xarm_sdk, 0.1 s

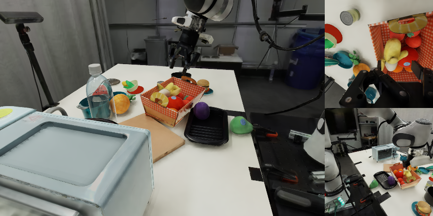R 541 -202 181, 29 19 -94, -86 48 -17, 67. Camera 410 579 439, 22 -84 -49, -97 -24 -1
arm.set_servo_cartesian([541.3, -202.2, 180.8, -170.0, 17.7, -116.2])
arm.set_gripper_position(644)

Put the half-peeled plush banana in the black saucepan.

arm.set_servo_cartesian([547.3, -209.0, 180.9, -168.7, 17.7, -115.6])
arm.set_gripper_position(648)
